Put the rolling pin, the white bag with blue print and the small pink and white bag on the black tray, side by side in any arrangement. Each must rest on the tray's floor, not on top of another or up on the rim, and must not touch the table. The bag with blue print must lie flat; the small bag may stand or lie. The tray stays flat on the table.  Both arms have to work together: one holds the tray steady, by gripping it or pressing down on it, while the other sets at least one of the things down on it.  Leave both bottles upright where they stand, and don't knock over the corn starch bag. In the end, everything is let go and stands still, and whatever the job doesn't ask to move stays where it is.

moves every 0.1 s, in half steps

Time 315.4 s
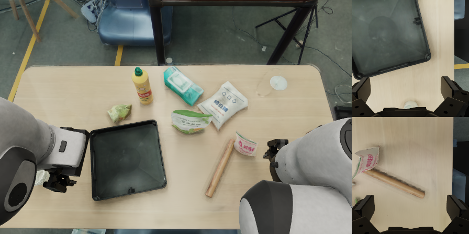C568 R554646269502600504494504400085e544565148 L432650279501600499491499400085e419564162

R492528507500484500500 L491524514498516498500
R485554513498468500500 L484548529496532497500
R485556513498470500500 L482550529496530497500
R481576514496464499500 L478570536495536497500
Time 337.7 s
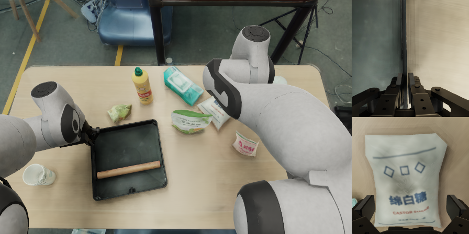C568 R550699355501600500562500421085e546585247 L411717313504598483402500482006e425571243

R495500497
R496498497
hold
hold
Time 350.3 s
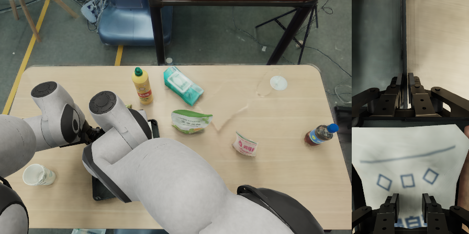C568 R454707311500600499518499402026e517580234 L411717313504598483402500482006e425571243

R489562524
R488564520
R486554519
R486544519
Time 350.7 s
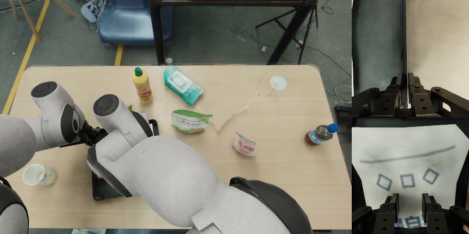C568 R454714311501600498518498402026e515584237 L411717313504598483402500482006e425571243

R486530519
R486522519
R492514509
R500510498
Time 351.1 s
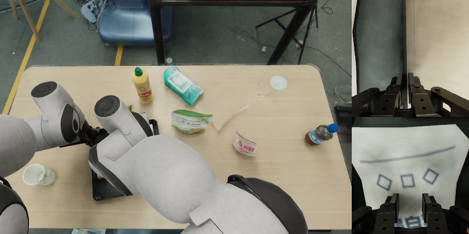C568 R454716311501600498518498402026e515585238 L411717313504598483402500482006e425571243

R501510496504498503530
R501510496504498503530
R501510496504498503530
R501508496502498500524
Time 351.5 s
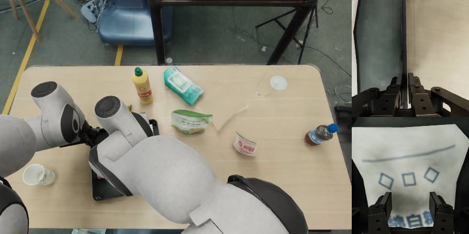C568 R454716312500600499518499402050e515585238 L411717313504598483402500482006e425571243

R503510495502498500511
R504516493
R504516493
R503514495
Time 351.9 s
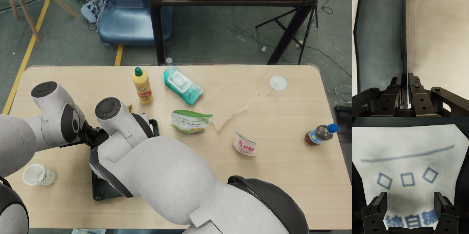C568 R454716311500600500519500402055e515585237 L411717313504598483402500482006e425571243

R502510498
R500504502
R500502502
hold
R500472502
R500440502
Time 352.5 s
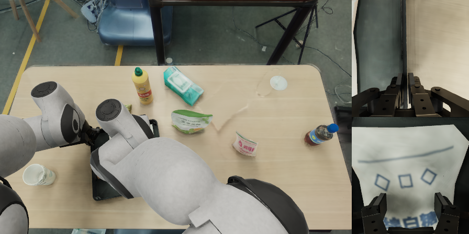C568 R454717311500600500519500402055e515585237 L411717313504598483402500482006e425571243

R504394503
R506354501
R523334497498506502500
R539330492498510502500
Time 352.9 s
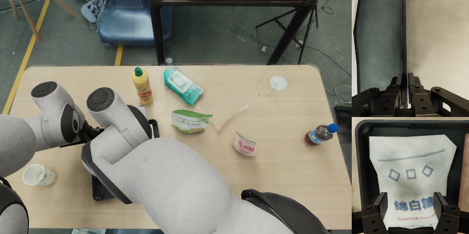C568 R456699313502600502518502402055e519577231 L411717313504598483402500482006e425571243

R554340487495514503500
R563354481495516505500
R568364478495518505500
R569368476494518507500
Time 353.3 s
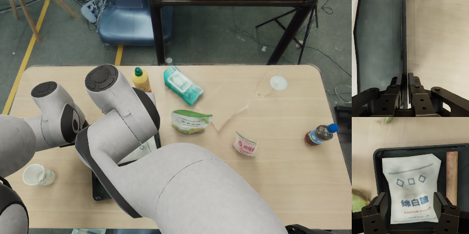C568 R465677313503600503511502401055e526568221 L411717313504598483402500482006e425571243

R579380474492520507500
R589392474494522507500
R595428475494524507500
R597458476494524507500
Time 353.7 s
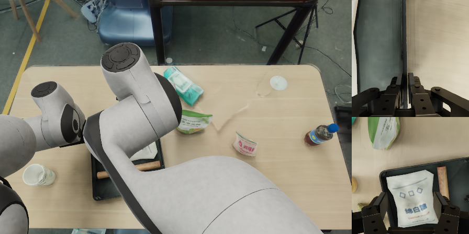C568 R480663313503600503501503400055e533562212 L411717313504598483402500482006e425571243

R592482472494524507500
R587492473494524507500
R585494475494524507500
R582492479496526507500
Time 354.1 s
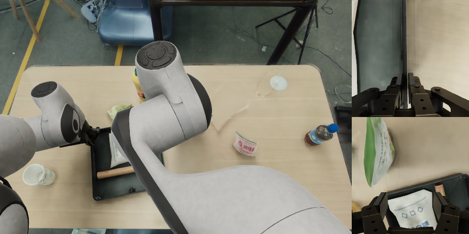C568 R495662311504600500490501401055e538560207 L411717313504598483402500482006e425571243

R582490480498526508500
R581488482500526508500
R579488482500526510500
R579488482500526510500
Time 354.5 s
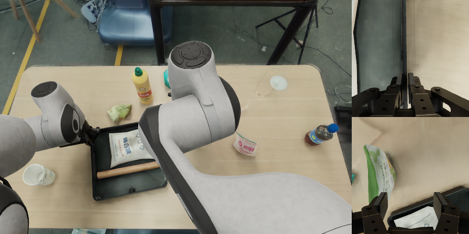C568 R510663310504600499478500402055e542558203 L411717313504598483402500482006e425571243

R581488484500526508500
R579488486502526509500
R579492486502526509500
R581494486502526509500
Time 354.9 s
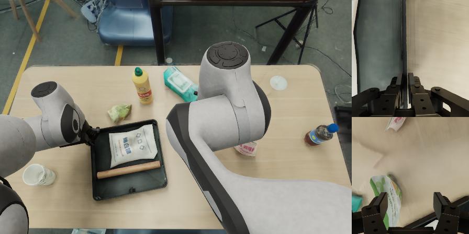C568 R525663309503600499467500406055e545558200 L411717313504598483402500482006e425571243

R579498486502526509500
R576508487503524507500
R574518489503524507500
R571526491503524507500
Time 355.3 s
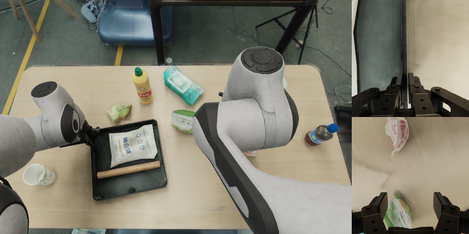C568 R539665308502600499457500410055e547557198 L411717313504598483402500482006e425571243

R571532491503520507505
R573536493501514504505
R566534496501510504505
R547526500501506504500
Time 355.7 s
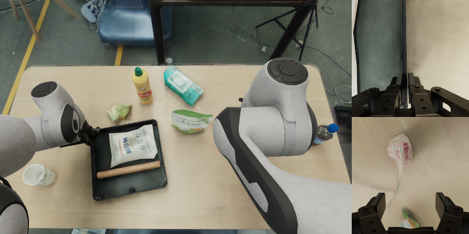C568 R550671306502600499449500414060e549557198 L411717313504598483402500482006e425571243

R540524504
R535522509
R532522511
R530522511
